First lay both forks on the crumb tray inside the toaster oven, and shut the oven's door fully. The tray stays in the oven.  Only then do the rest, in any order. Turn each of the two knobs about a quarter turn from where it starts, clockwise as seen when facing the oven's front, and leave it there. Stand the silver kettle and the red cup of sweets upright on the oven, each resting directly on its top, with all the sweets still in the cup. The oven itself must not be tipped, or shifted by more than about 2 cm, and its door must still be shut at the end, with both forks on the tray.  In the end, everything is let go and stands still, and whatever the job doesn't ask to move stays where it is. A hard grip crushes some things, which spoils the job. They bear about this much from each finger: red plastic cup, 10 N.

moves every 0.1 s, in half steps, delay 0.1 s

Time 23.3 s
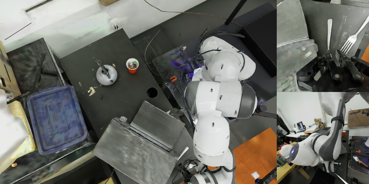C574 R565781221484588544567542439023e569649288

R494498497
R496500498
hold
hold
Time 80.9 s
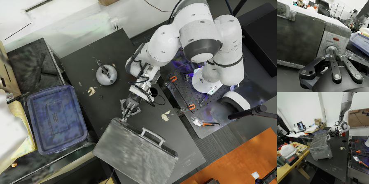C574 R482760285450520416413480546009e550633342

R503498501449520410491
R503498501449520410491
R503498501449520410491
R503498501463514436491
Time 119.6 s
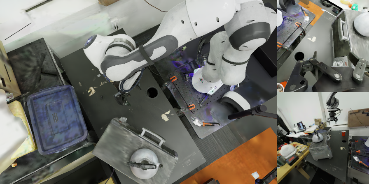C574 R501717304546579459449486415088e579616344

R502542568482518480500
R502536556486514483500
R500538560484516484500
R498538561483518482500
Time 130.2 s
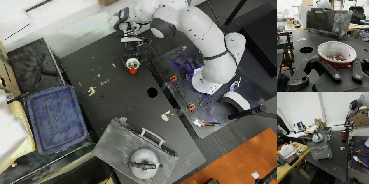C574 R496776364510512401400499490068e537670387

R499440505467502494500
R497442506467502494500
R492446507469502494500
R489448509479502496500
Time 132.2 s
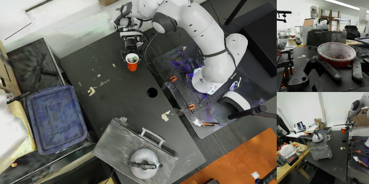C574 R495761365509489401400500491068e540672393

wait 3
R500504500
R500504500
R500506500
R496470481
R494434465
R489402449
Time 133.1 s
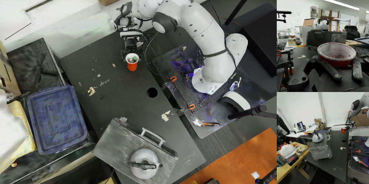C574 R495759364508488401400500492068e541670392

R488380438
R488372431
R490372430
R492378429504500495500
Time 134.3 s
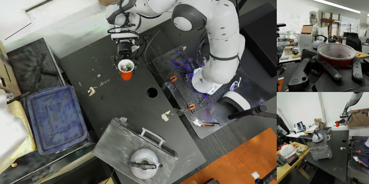C574 R489716333509488401400499491068e553636372

R484490419
R483494413
R481498410
R480500417
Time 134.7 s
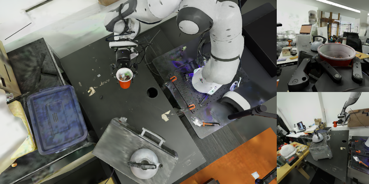C574 R487715320509488401400499491068e554633367

R480502412
R479502411
R480500417
R478500413
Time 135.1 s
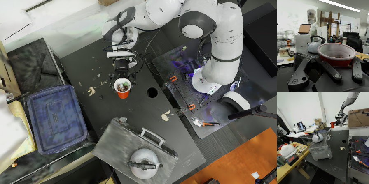C574 R485715307509489401400499491068e554632362

R477500412
R478500416
R478500413505500497500
R478502409508500498500
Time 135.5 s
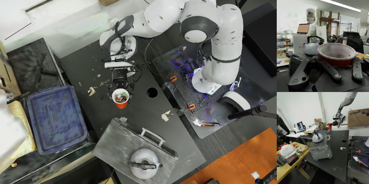C574 R483716294509489401400499491068e553631358

R478500416508500498500
R477500412508500498500
R476498410511500499500
R477500414511500499500
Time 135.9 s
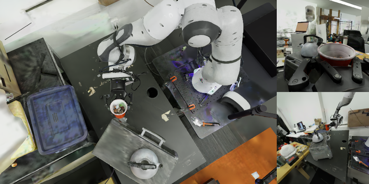C574 R481717281509492401400499491068e553631354

R475498411512500500500
R473498407513500499500
R469496414512500500500
R469496409512500500500
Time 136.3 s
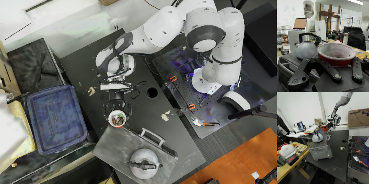C574 R480718268508497400400500492068e553630349

R465496407512500500500
R466496411512500500500
R466498409512500500500
R466500411511500499500
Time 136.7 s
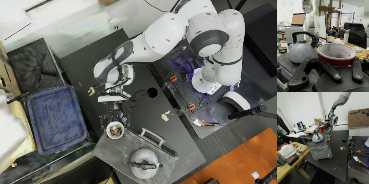C574 R478718256508503400400499492068e554630345

R465502419509500500500
R468502435506500499500
R470514455
R471524468
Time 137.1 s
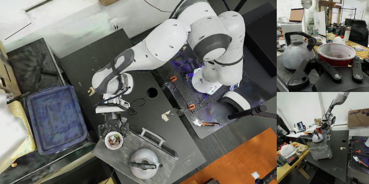C574 R477718246508509401400499492068e554630341

R470532476
R471534477
R471528477
R473526476
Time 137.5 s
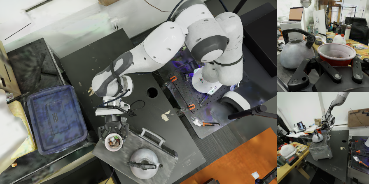C574 R477722245508510401400501492068e552631340

R474522478
R475522480
R476522482
R476518482
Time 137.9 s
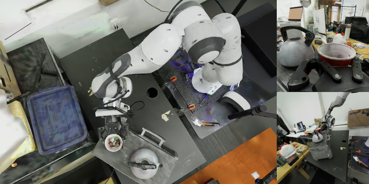C574 R477725244508509401400502492068e550633340

R476512482
R476510482
R478508482
R478508482
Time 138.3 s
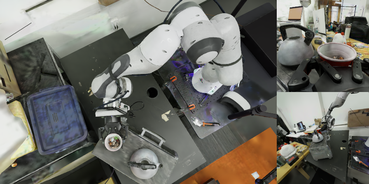C574 R476726244508509401400502492068e549634340

R481508483
R486508487
R492506493
R497502499
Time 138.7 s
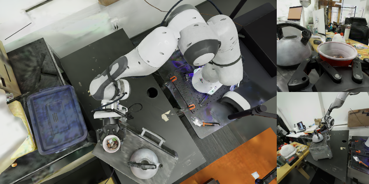C574 R474727242508508401400500492068e547636339

hold
R502496503
R502494503
R502494503
R502496503
R502496503
R504496502
R502496503
R502496503
R504496502502500499520
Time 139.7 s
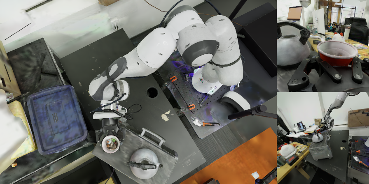C574 R473727241508508401400500492068e546637339

R504498502502500499520
R505498504502500499517
R505500504502500499508
R506502503
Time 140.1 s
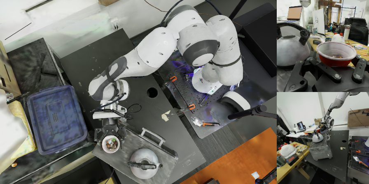C574 R473726242508508401400499492089e547636339

R506502503
R504502502
hold
hold
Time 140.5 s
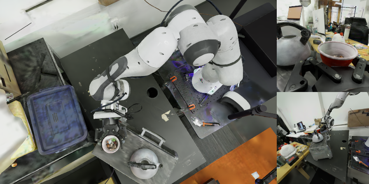C574 R474727242508509401400500492088e547636339

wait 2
R498494529
R496488558
R496488558
R499482572
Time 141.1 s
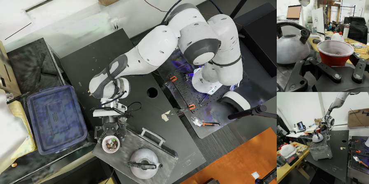C574 R472727245507510401400500493088e548635340

R505478573497494499500
R510480561496494498500
R507452569496494498500
R508426578496494500500
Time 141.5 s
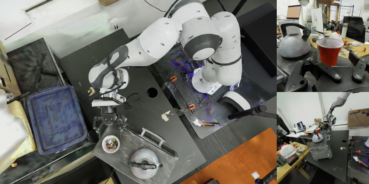C574 R471725256506511401400500494088e550633344

R509434560496494500500
R511452540
R515476514
R518492499497494499500
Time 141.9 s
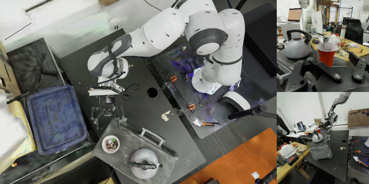C574 R469716265506510401400500494088e554630347

R516498496497494499500
R510498497
R503498498
hold
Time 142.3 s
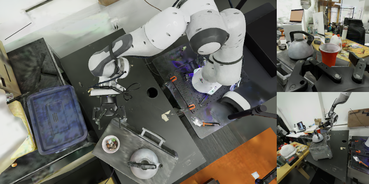C574 R472716265508509401400501492088e554629347

hold
hold
hold
hold
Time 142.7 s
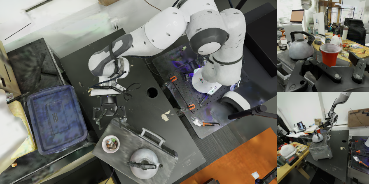C574 R472716265508509401400501492088e554629347

hold
hold
hold
hold
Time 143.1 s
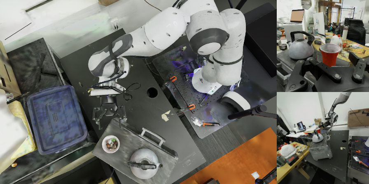C574 R472716265508509401400500492088e554629347

hold
hold
hold
hold
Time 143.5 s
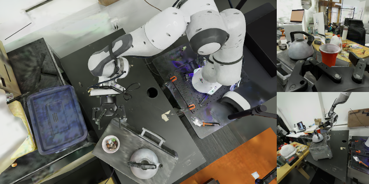C574 R472715265508509401400500492088e554629347

hold
hold
hold
hold
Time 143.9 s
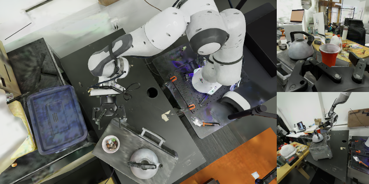C574 R472716265508509401400500492088e554629347

hold
hold
hold
hold
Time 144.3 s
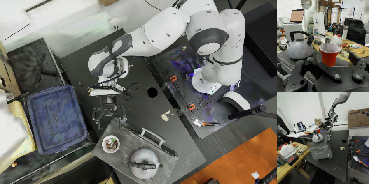C574 R472716265508509401400500492088e554629347

done
